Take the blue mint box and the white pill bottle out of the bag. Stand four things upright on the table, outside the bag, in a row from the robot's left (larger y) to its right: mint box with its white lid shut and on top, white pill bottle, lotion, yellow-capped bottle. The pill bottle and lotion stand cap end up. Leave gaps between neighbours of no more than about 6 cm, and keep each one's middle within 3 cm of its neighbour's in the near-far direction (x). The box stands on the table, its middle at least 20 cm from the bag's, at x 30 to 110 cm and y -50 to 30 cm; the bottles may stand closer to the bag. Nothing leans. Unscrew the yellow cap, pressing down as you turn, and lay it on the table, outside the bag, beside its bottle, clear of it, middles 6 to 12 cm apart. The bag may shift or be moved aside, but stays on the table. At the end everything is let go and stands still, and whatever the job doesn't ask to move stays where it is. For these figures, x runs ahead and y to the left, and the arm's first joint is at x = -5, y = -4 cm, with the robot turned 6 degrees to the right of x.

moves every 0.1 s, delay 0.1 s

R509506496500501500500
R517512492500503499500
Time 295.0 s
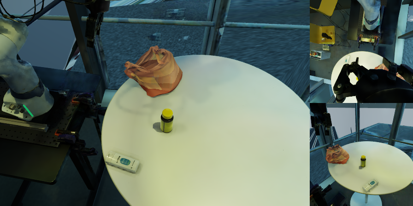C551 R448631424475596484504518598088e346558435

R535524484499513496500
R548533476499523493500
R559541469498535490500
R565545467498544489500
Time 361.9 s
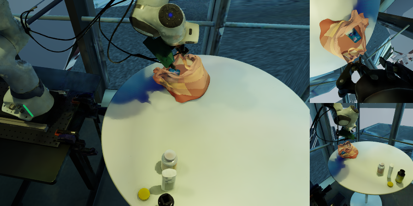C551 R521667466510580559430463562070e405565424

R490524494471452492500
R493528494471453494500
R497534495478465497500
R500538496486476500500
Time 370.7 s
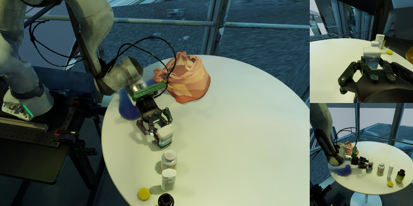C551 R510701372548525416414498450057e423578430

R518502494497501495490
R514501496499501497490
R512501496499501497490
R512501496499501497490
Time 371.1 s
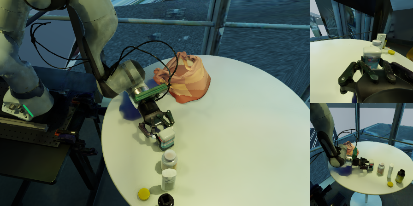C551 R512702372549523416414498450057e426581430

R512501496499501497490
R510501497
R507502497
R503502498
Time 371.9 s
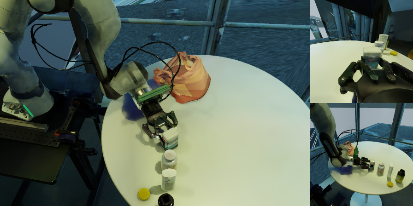C551 R515702371549520415413500450057e427583430

R498502500
R498502500
R498502500
R498502500
R498502500
R498502500
R498502500501500501523
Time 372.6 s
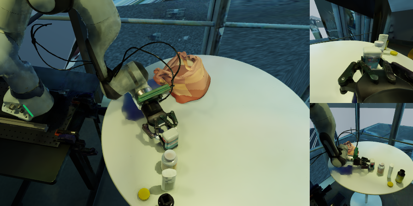C551 R515702371549520415413500450057e428583430

R498502500501500501523
R498502500501500501523
R499499500500500500516
R501494500500499500508
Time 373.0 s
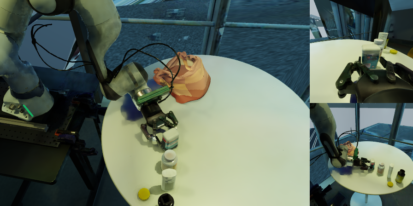C551 R514705371548522415413500451076e428584430

R503491501
R503491501
R502492501
R501493500
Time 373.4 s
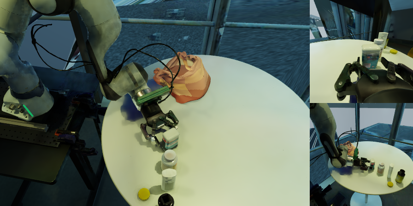C551 R515704371548521415413500451080e428584430

R500496500
R498498500
R497499499
R491495508
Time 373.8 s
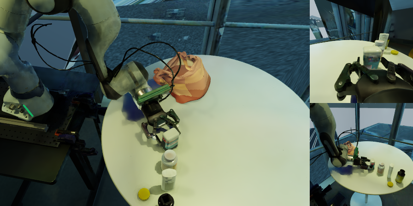C551 R515703371549521416413501450080e427583430

R486490518
R480473530
R476458539
R474443538
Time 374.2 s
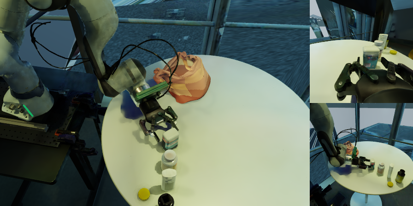C551 R513700375550522416414500449080e424580431

R474433533498503499500
R476438523498503499500
R478446515498503500500
R482465508498503500500
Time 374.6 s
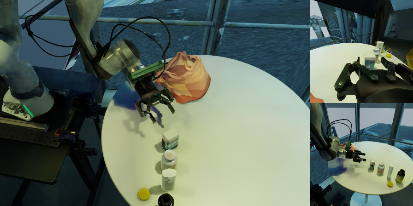C551 R509682386551522417415501448080e411569433

R486481503498503500500
R489493502498503500500
R492499501498503500500
R494500501498503500500
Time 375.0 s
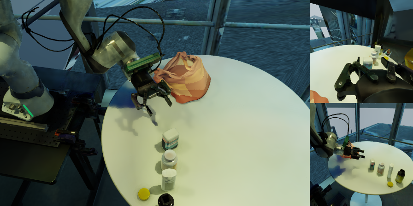C551 R507677386551522417415501448080e405565433

R496499501498503500500
R497499502
R499500502
hold
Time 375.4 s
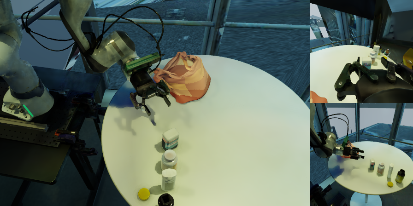C551 R505677386549521416414500450080e405565433

hold
R501502498
R501502499
R502501499
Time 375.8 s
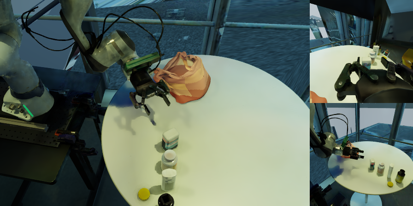C551 R505677387549520415413500450080e405565433

R502500499
R502500499
R502500499
R502500499
R502500499
R502500499
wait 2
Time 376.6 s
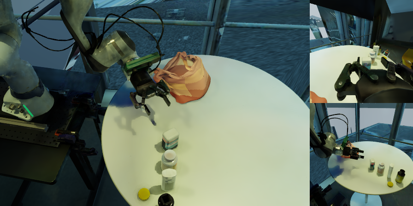C551 R505677387549520415413500450080e405565433

hold
hold
hold
hold
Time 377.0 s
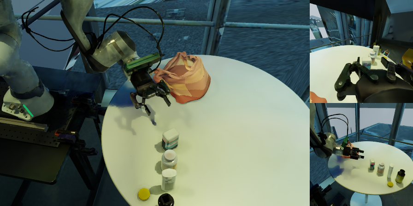C551 R505677387549520415413500450080e406565433

hold
hold
hold
hold
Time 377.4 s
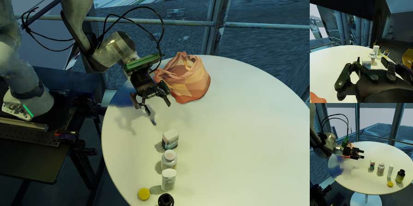C551 R505677386549520415413500450080e406565433

done
